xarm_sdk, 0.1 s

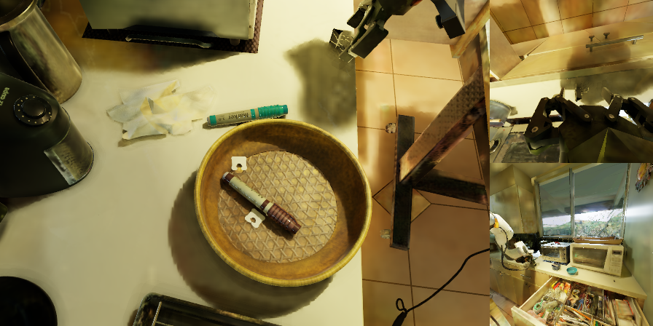R 522 231 24, 37 -2 -93, 5 100 0, 89. Camera 592 775 516, 10 -45 -89, -97 -24 2
arm.set_servo_cartesian([521.8, 231.2, 23.9, 179.9, 21.8, 177.3])
arm.set_gripper_position(850)

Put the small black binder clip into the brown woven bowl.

arm.set_servo_cartesian([524.0, 230.1, 22.6, 180.0, 21.9, 177.1])
